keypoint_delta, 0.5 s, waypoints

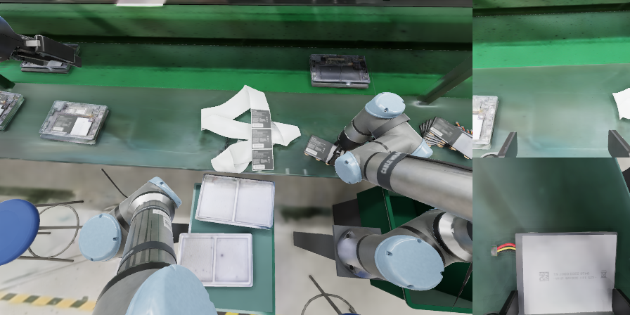R 367 749 277, -3 100 -7, -47 -7 -88, 88. L -403 322 348, 3 88 48, 100 1 -9, 87. Camera 753, -3 94 34, 100 4 0

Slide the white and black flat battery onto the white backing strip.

R498500496502500499499500500 L500500500504500500496500500
